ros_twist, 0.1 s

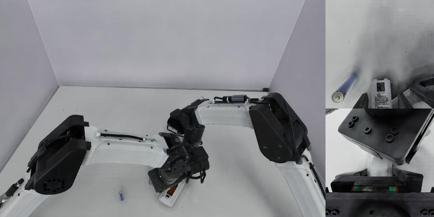R 242 -66 17, -40 21 -89, 50 87 -2, 50. L 218 -7 28, 36 12 -93, 47 -88 7, 35. Camera -165 1 671, 76 0 -66, 1 -100 2

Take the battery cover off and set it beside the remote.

right_twist: {linear: {x: 0.000, y: 0.000, z: 0.000}, angular: {x: 0.00, y: 0.00, z: 0.00}}
right_gripper: {position: 0.039}
left_twist: {linear: {x: -0.005, y: -0.004, z: -0.030}, angular: {x: 0.00, y: 0.00, z: 0.00}}
left_gripper: {position: 0.034}
